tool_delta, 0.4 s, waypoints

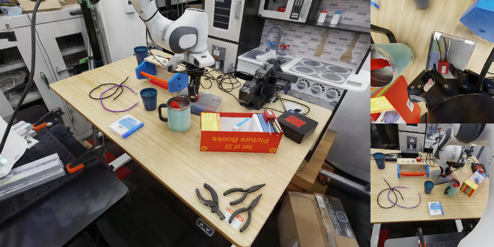R 36 481 785, 0 100 0, 27 0 96, 46. Camera 533, -1 63 78, 100 1 0

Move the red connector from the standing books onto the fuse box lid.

R497496475500500498499
